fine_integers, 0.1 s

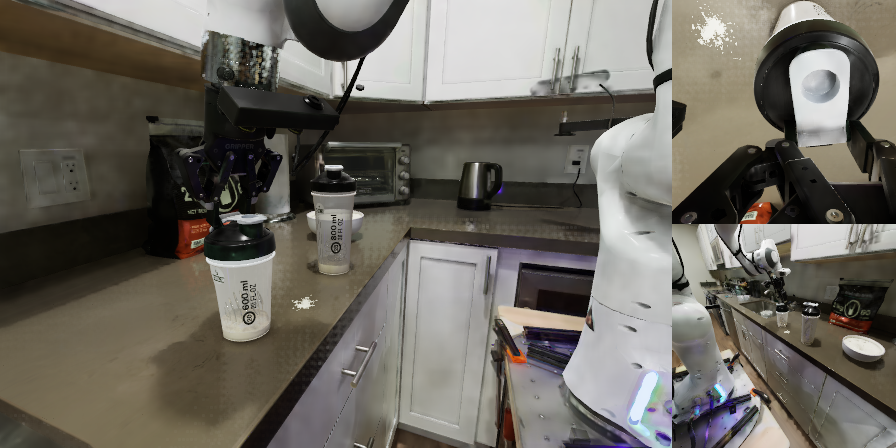R 533 166 169, 27 -11 -96, 38 93 0, 43. Camera 228 524 261, 36 -90 -23, -93 -37 0
53328,16590,16861,5469,27948,-854,4304

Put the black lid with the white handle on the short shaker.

53518,16710,17067,5464,27910,-823,303
